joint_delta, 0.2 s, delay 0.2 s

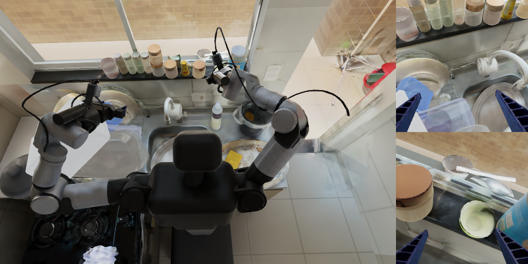R joints 29 -155 -53 -98 -90 34 -43, 589 -134 513, 84 19 -52, 34 -92 20, 90. L joints 42 94 108 -119 112 83 69, 336 327 598, 80 -19 -57, -25 -97 -2, 103. Camera -188 -35 1296, 48 1 -88, -2 -100 -2

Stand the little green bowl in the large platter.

R520482500522502486500436
